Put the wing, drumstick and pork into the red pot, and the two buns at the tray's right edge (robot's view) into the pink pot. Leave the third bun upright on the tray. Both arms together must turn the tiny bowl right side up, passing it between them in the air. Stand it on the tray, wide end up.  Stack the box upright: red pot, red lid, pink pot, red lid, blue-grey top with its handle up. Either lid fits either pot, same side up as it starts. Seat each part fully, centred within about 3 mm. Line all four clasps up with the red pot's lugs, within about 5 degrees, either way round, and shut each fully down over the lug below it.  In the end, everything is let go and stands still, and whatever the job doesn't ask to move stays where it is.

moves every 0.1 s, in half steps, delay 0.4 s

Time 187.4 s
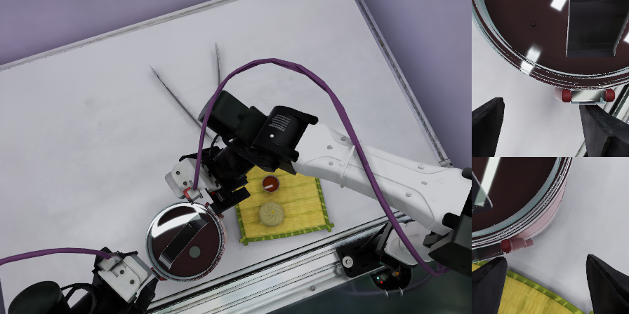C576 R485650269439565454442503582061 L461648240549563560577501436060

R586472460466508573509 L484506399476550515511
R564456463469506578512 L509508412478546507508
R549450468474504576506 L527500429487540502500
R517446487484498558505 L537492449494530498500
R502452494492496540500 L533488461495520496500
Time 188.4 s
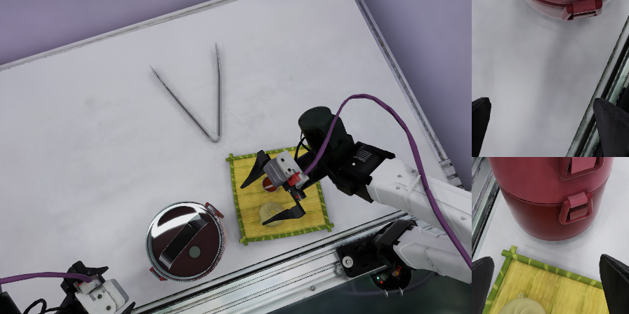C576 R508653264416522450450508587081 L448650230548572550567506426081

R502494501 L515500482492500493500
L508500490495500496500
L504500495
R501504503
R502504501
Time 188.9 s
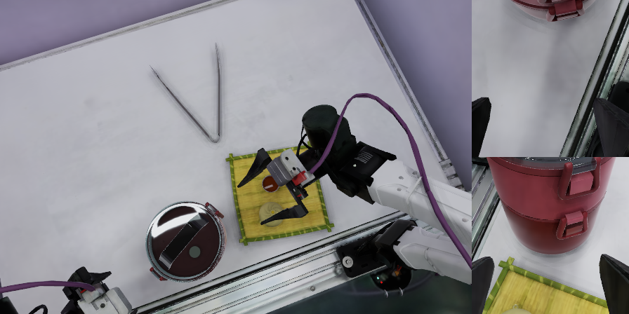C576 R507649264416516448448503585081 L451648227551572548564505424081

hold
hold
hold
hold
hold
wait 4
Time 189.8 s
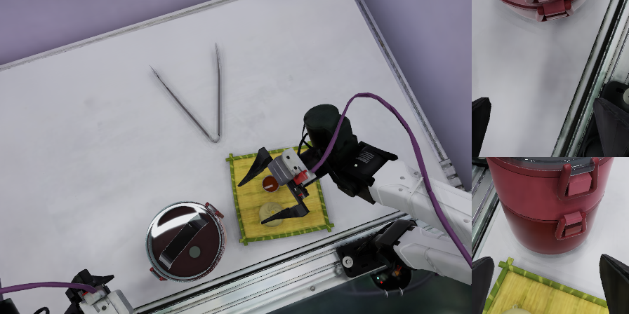C576 R507648264416516449448503586081 L452648226552572546564503423081

hold
hold
hold
hold
hold
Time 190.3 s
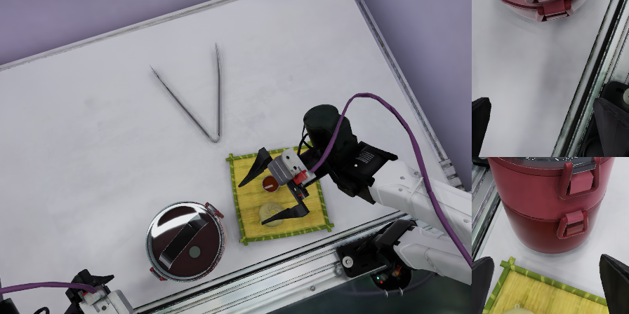C576 R507649264416516449449504586081 L452648226552572546564503423081

hold
hold
hold
hold
hold
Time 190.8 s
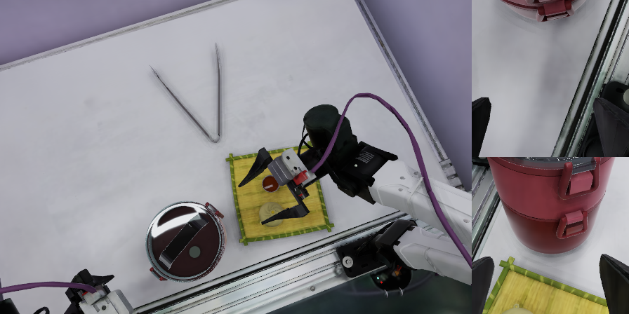C576 R507649264416516449448503586081 L452648226552572546564503424081

done
